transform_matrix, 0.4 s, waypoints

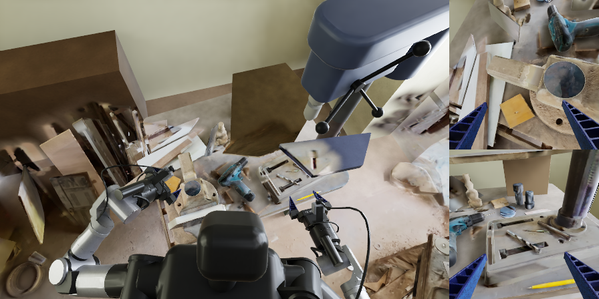R 346 -322 126, 94 26 -25, 26 -97 -2, 103. L 380 221 187, 59 -42 -69, -73 -65 -23, 103. Camera -28 -19 1212, 48 2 -88, 3 -100 -1
right matrix: 0.242 0.259 0.935 0.346 0.047 -0.966 0.255 -0.322 0.969 -0.018 -0.246 0.126; gripper: 0.103
left matrix: 0.346 -0.729 0.591 0.380 -0.636 -0.645 -0.424 0.221 0.690 -0.229 -0.686 0.187; gripper: 0.103

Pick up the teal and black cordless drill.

left matrix: 0.032 -0.908 0.418 0.395 -0.852 -0.243 -0.463 0.138 0.522 -0.342 -0.781 0.208
